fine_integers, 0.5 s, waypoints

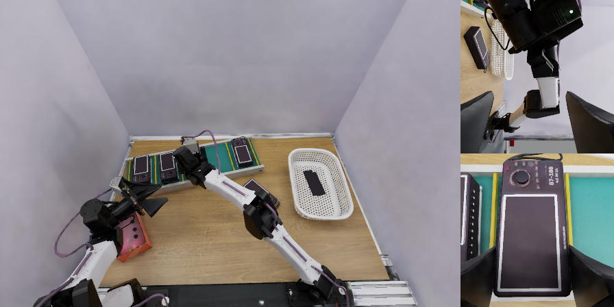R 516 135 104, 86 15 -49, 19 -98 3, 76. L 292 218 238, 70 -72 -2, 3 0 100, 86. Camera -66 -8 887, 62 -3 -78, -5 -100 -1
51572,13486,10403,-26423,-2715,-15428,7580,29239,21820,23811,14916,6282,5831,8582

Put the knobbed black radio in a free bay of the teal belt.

51654,13774,7319,-25960,-2504,-16150,6084,29235,21819,23821,14916,6278,5835,8582
